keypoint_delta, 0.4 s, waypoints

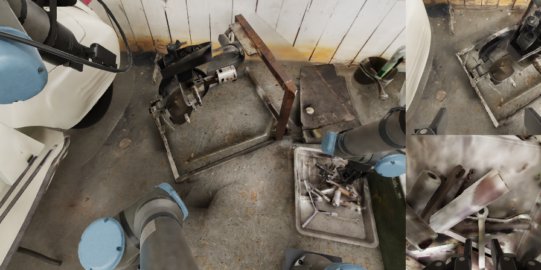R 558 910 263, 0 96 -29, 100 0 -1, 26. L -279 342 393, 9 89 45, 99 -2 -14, 88. Camera 944, -6 87 49, 100 7 0

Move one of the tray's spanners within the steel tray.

R500509500495500501504500501
